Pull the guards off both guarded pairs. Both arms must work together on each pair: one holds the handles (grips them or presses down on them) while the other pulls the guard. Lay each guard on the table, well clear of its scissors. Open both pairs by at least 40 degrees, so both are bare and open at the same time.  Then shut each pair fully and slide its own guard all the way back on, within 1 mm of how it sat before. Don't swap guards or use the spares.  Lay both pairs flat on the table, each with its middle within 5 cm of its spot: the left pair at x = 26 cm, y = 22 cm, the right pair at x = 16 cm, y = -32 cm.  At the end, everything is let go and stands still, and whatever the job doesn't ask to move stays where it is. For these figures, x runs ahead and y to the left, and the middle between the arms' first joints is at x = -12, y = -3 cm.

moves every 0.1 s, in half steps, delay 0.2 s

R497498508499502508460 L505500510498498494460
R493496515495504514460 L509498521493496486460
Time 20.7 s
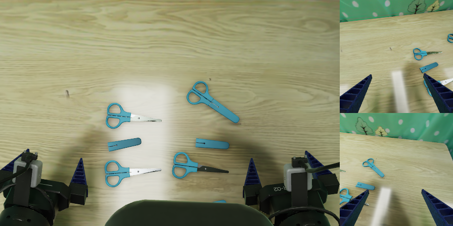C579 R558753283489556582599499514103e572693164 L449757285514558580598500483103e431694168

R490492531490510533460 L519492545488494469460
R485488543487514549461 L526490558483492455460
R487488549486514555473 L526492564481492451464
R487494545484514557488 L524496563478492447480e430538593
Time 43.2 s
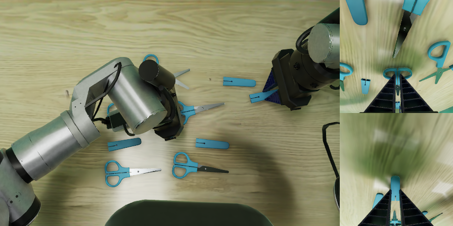C579 R558783318474596494522500403016e585696263 L511783308525597506478500597010e439706264

hold
hold
hold
hold
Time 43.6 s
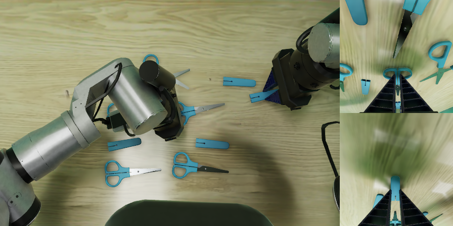C579 R558783318474596494522500403016e584696263 L511784308525597506478500597010e439706264

hold
R500500500500500500516 L498500500500500500540
R500500500500500500516 L498500500500500500540
R500500500500500500513 L500500500500500500540
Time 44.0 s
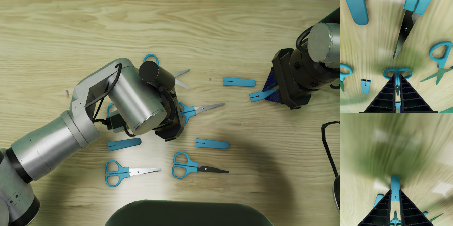C579 R558783319474596495522500403018e584696263 L511784308525597506478500597018e439706264

L502500500500500500540
L502500500500500500529
L500500500500500500515
hold
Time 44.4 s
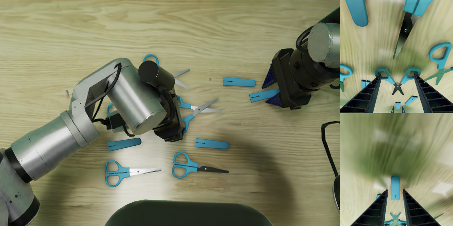C579 R558783319474596495522500403031e584696263 L511784308525597506478500597078e438706264

hold
hold
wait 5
R500500500500500500469 L492500499500500500460
R500500500500500500469 L486500497500500500460
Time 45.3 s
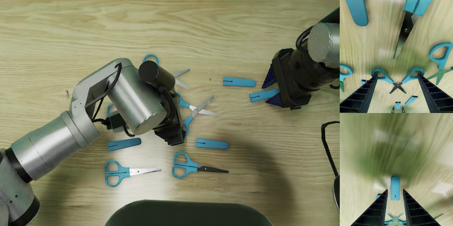C579 R558783319474596495522500403031e584696263 L511784308525597506478500597080e438706264

R500500500500500500482 L488500495498500500460
R500500500500500500484 L496500496498500500460
R500500500500500500484 L500500500500500500465
R500500500500500500484 L500500500500500500482
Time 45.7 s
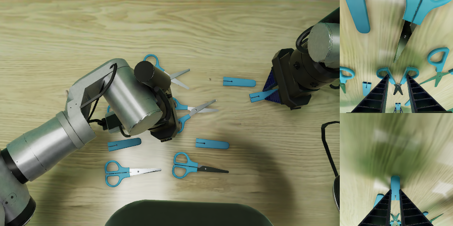C579 R558783319474596495522500403016e584696263 L509784308525597505478500597019e437706264

L500500500500500498491
L500500500500500498491
L500500500500500500491
hold
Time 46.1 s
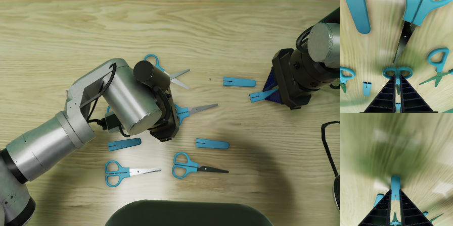C579 R558783319474596495522500403016e584696263 L508784308525597505478501597010e437706264

hold
R490498497 L498500500500500500514
R480494495500498498490 L496500498500498500505
R459494489500498494490 L494500498
R443494486502498494490 L492500499
R437500482502496496490 L494500500
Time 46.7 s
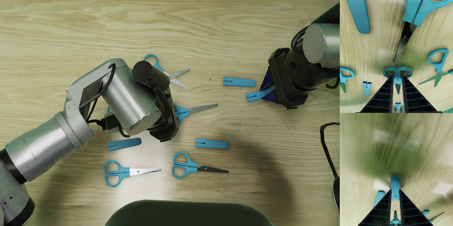C579 R554782318477597495522500402016e584697262 L508784307525597505477501597015e436706264

R445506484502496496490 L498500500
R463508486
R477508492500498498490
R492506495
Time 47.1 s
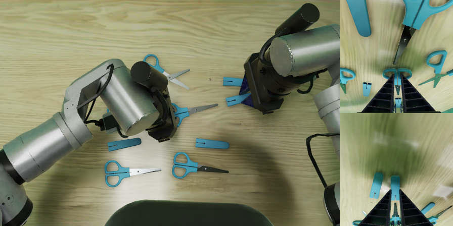C579 R543782316479598496524501403016e581700261 L507784308525597506477500597014e436706264

R494504496
R498502496
hold
R500502498
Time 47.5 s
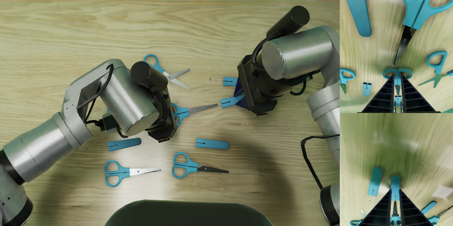C579 R542783316480598496524501403016e580701261 L507784308525597506477500597014e436706263

R502502498
R500502498
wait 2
R496502496 L500500500500500500486
R492502497 L500500500500500500486
R486502495 L500500500500500500491
R482500493 L500500500500500500491
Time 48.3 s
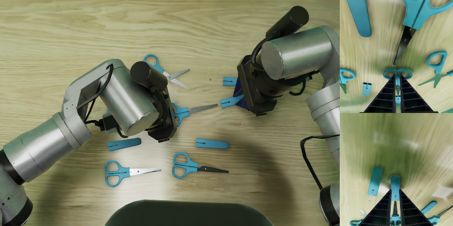C579 R541783315480598496524501403016e580701261 L507784308525597505477501597010e436706263

R475500492 L500500500500500500491
R469502490
R457494487498498506490 L502492500502500498491
R457484487497498512490 L502484500502500496491
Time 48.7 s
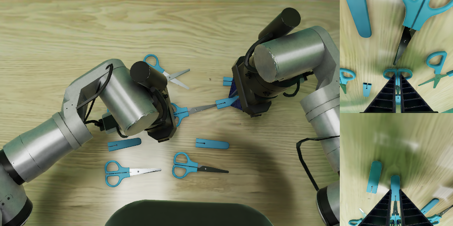C579 R537783314481598496524501403016e579701261 L507784308525597505477501597010e435706263

R455484487497500510490 L504484502
R457486493 L506486504
R468492494 L502494502
R470496494
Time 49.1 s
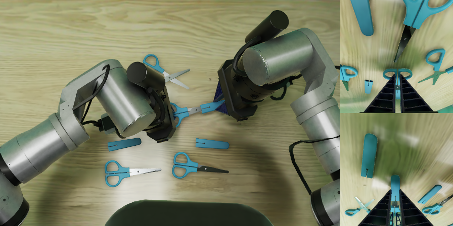C579 R529781312476597494524500403016e576703260 L507782307527596506477500597010e434706263

R469494492 L506496504
R469492492 L514494505
R474490494 L518494505
R470488494 L520492507
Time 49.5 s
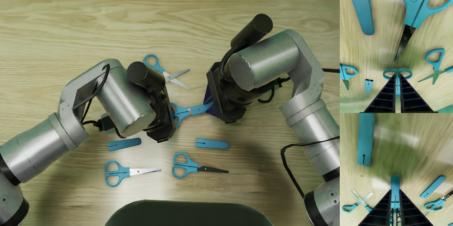C579 R525781311477597494524500403016e575703260 L507782307526596505476501597010e434706263

R472490494 L520490507
R478492496 L517492507
R488496499500498506490 L506494504
R498500502500498506490 L496496502
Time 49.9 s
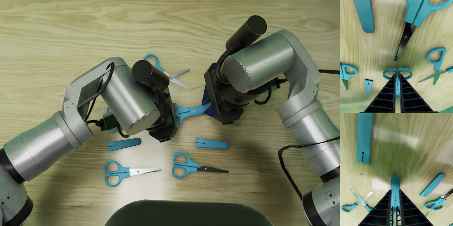C579 R525780310478597495523500403016e574704260 L508782307525597505476501597010e435706264

L498496502
L504496502
L504496502
L504496504
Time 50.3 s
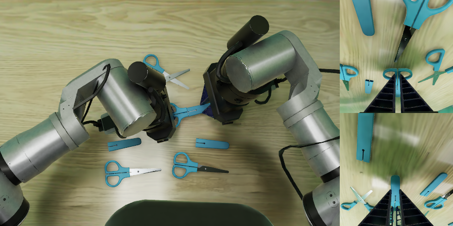C579 R524780310476597494525501403016e574704260 L507782307526596506477501597010e434706263

L504496504
L504496504
L504496502
L504498502
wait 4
R500500500500500500516
R498500500500500500516
R498500500500500500513
L492504497
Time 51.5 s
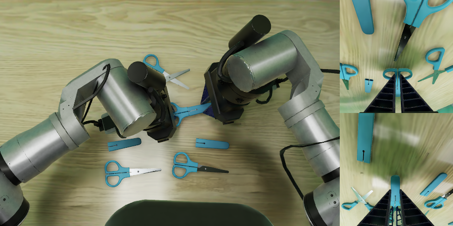C579 R524780310475597494524500403029e575704260 L509781308528596507477500597010e434706263

L492504497
L494504496
L498502496
R508472503 L498496498
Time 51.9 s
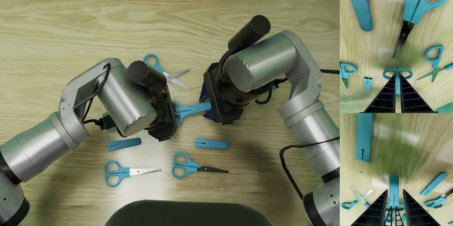C579 R524780310475597494524500403031e575703260 L508781308527596507477500597010e434706263

R514446505 L498492498
R517454513502502502500 L478488501
R513478515502504502500 L456488503
R521490519500510502500 L410486508
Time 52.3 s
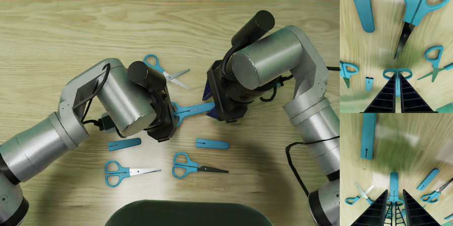C579 R525774311475597494524501403031e577702260 L507779307527596506477500597010e431705263

R530488524500516504500 L380482506
R538490529500518504500 L362486511
R536494526498518504500 L368490509e423484455
R536500526498518504500 L368498511e433484452
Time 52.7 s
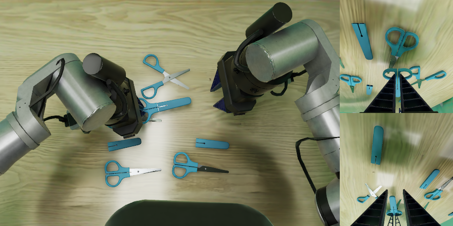C579 R530772316473596497515501401031e579701261 L484776309527596506477500597010e417702259

R536502528500518506500 L366504507
R536506528500516506500 L362510509
R536510526498516506500 L362514509
R534512524498516504500 L370520509
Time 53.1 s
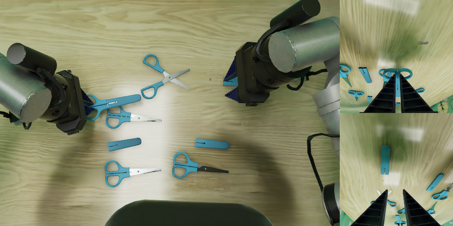C579 R537772321469595500503501400031e582700261 L457776311527596506478500598010e404698251

R532512526500516504500 L380524508
R521510519500510504500 L416518506e491498489
R515506511500506502500 L444512504e499504492
R507500508 L478514501
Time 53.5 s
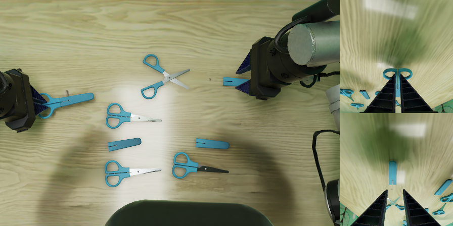C579 R543775325466594502494500400031e582699261 L434780313527596506477500597010e398694248

R502498504 L490520499
R502496504 L500516498
R502496504 L498512500
R500496504 L500506500
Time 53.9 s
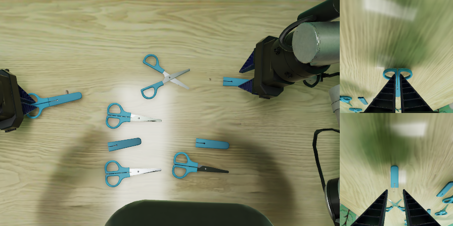C579 R543776325466594503493500400031e582699261 L432783313527596506477500597010e399695247

R502498502
hold
hold
hold
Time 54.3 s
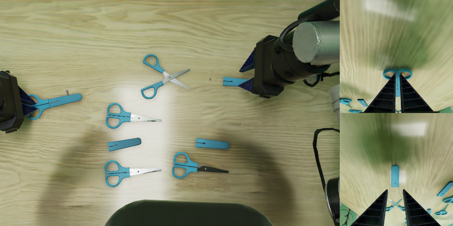C579 R544775326466594503493500400031e582699261 L432784312527596506477500597010e399695247

hold
L500500502500500500514
L500500500500500500506
hold
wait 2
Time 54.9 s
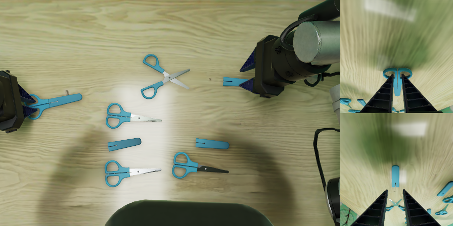C579 R544775326466594503493501400031e582699261 L432784313527596506477500597016e399695247

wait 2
L494478498
L488456497
L484448499
L488454497
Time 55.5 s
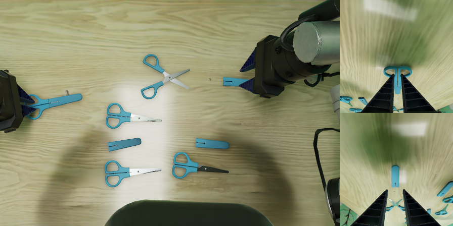C579 R544775326466594503493500400031e582699261 L431779313527596506477500597015e397694247

L494474496
L498492498
hold
hold
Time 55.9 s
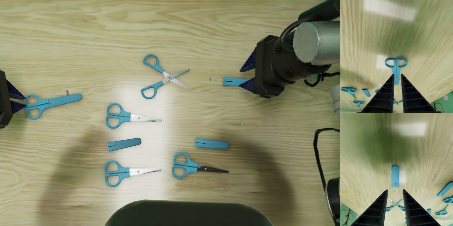C579 R544775326466594503493500400031e582699261 L429774313527596507477500597015e394691246

hold
L518502503500502498540
L539502507500504500540
L578502521500510500540
L608500531500516500525
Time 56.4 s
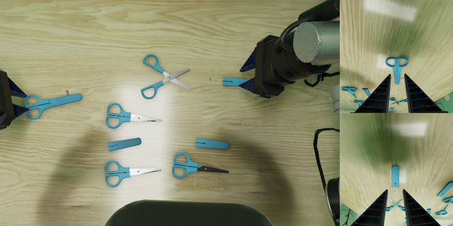C579 R544775326466594503493500400031e582699261 L432774313527596506477501597048e397692248

L621500534500516500513
L616502532502516502500
L616502532502516502500
L616500532500516502500
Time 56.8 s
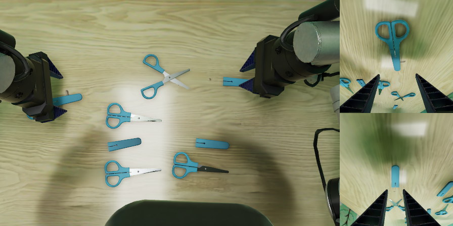C579 R544775326466594503493500400031e582699261 L455775319527596503488500599073e408696258

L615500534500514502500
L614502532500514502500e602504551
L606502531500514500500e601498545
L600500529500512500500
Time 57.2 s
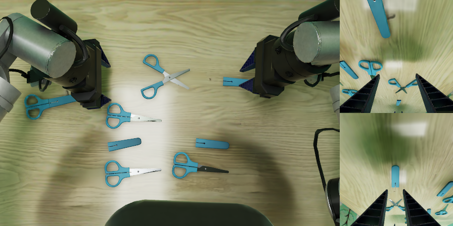C579 R544775326466594503493500400031e582699261 L479776325526597500499500600073e425697269

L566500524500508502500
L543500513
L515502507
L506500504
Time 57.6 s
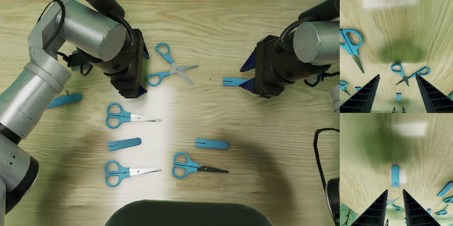C579 R544775326466594503493500400031e582699261 L494776329526597498505501600073e439696275

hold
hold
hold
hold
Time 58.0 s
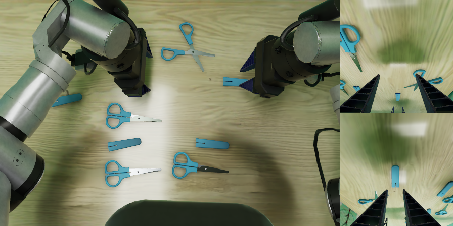C579 R544775326466594503493500400031e582699261 L494776329526597498505501600073e441695276

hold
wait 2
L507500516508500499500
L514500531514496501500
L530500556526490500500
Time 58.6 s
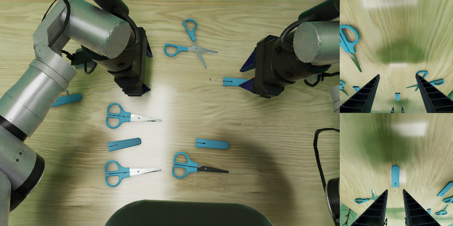C579 R544775326466594503493500400031e582699261 L495776331526597500505498600073e442695276

L541500579536488500500
L545500579536490500500
L539502574532488500500
L526502552522492499500
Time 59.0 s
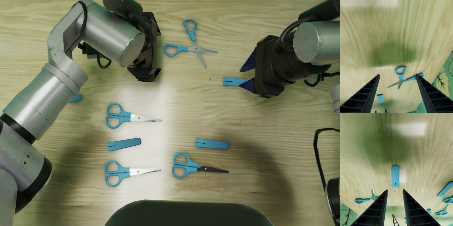C579 R544775326466594503493500400031e582699261 L502776345524594524498476597073e445696275

L516502531512496499500
L503502516506496502500
hold
hold
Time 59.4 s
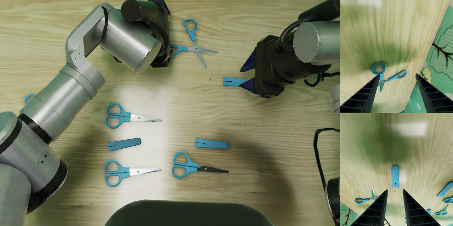C579 R544775326466594503493500400031e582699261 L506776353523590536493464593073e450696276

hold
hold
L502508500
L504516500
L502518500
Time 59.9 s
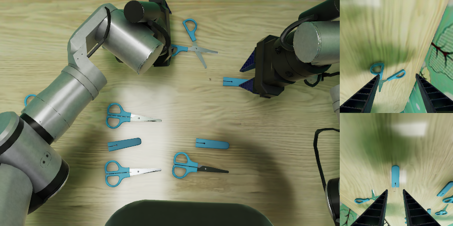C579 R544775326466594503493500400031e582699261 L506777354523590537493464593073e451696276

L500514500
L500510500
L502506500
L498504496498502500500
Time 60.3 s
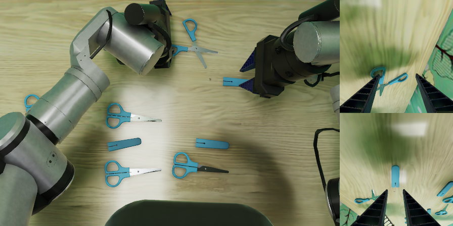C579 R544775326466594503493500400031e582699261 L506780353523590536493464593073e453695275

L495502490e482494505
L486502477494502498500e464500502
L482502465492508501500
L475506450488508501500
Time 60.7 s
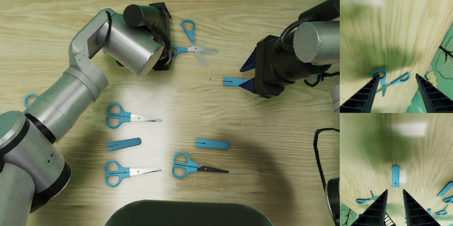C579 R544775326466594503493500400031e582699261 L505780351524591534494466594073e450696275

L472508438486508499500
L469506434486508499500
L469506434486510499500
L476504443490508501500
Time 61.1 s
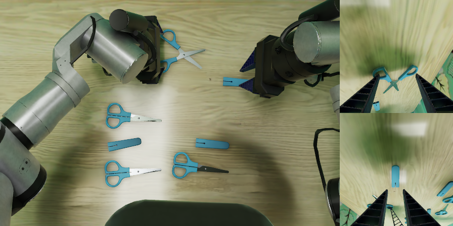C579 R544775326466594503493500400031e582699261 L499781340526594524499475597073e440698273

L479504451496506500500
L485502463
L486502471498504500500
L495500484
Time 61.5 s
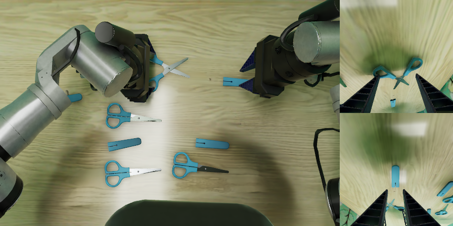C579 R544775326466594503493500400031e582699261 L495782330527594519504479598073e432700270

L498502494
hold
hold
hold
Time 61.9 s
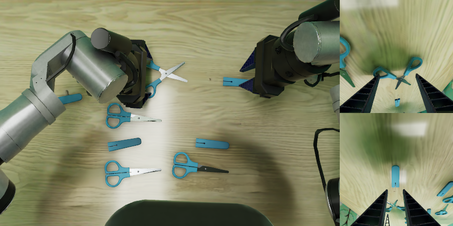C579 R544775326466594503493500400031e582699261 L494782328527595518505480598073e430700269

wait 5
R500514500 L496502502498490500500
R500526500 L492502503494482500500
R498530498 L490504503490480499500
R498526498 L488504505486478499500
R498520500 L492506505482484499500
R498516500 L494506504478494499500
